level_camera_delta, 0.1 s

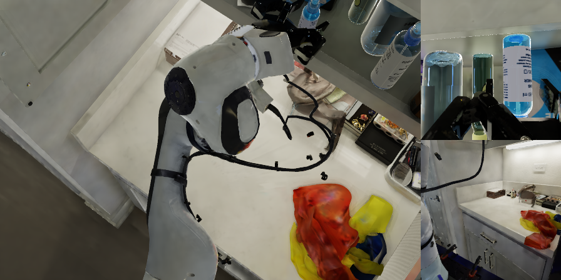R 184 942 521, 67 43 61, -67 0 74, 58. Camera 1539, 0 96 29, 100 0 0

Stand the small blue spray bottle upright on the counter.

R500500500500500500496
